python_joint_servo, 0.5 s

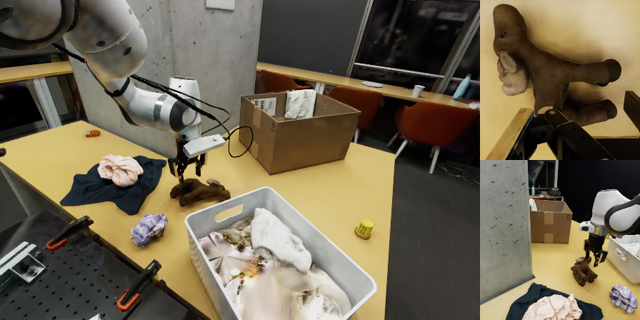R joints -8 46 13 -97 -17 141 -62, 664 53 114, -1 -1 -100, -97 23 0, 67. Camera 173 -428 619, 74 42 -53, 53 -84 7
arm.servo_j([-0.133, 0.794, 0.233, -1.701, -0.288, 2.457, -1.077])
arm.gripper.move(0.067)

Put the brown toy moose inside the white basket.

arm.servo_j([-0.133, 0.870, 0.259, -1.526, -0.279, 2.355, -1.155])
